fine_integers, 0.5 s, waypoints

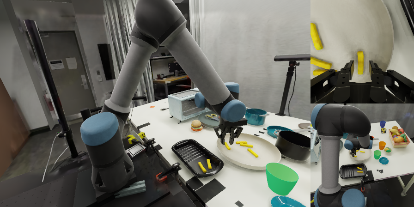R 554 -83 43, -1 0 -100, -81 58 1, 30. Camera 9 -432 478, 41 86 -30, 87 -47 -14
55440,-8273,4262,14315,-27861,-80,2989

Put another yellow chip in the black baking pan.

55616,-8367,2862,14354,-27902,34,2720
